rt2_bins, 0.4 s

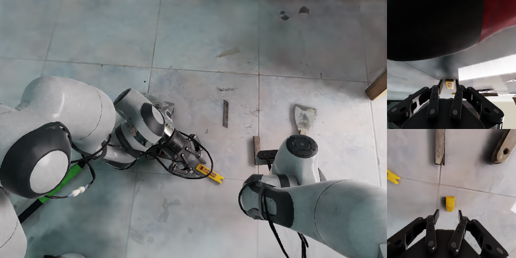R 264 -280 39, -18 -4 -98, 14 -99 1, 58. L 362 -45 14, -32 -63 -70, 89 -45 0, 40. Camera 75 -49 1090, 36 3 -93, 8 -100 0

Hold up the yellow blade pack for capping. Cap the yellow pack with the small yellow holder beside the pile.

0 128 128 128 128 128 128 89 128 128 126 128 128 128 141
